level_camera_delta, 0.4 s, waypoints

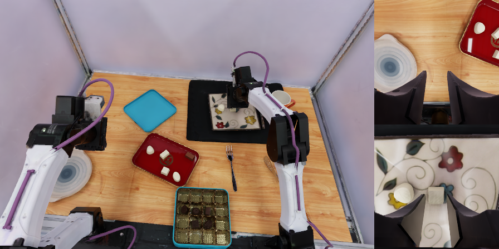R 233 808 660, -3 82 57, 100 0 4, 36. L -267 654 372, 5 81 58, 100 0 -8, 34. Camera 847, 2 83 56, 100 -3 0

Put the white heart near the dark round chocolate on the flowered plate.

R355457413499477500501 L500500500500500500499
